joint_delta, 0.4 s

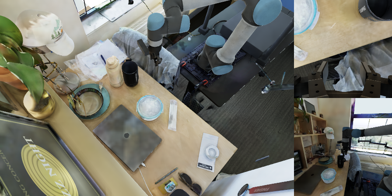R joints -213 -98 108 -99 -90 -17, 432 -119 286, 0 0 -100, -28 -96 0, 46. Camera 935 387 1208, -30 -34 -89, -75 67 0

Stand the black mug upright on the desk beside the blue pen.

R469631430437498333501
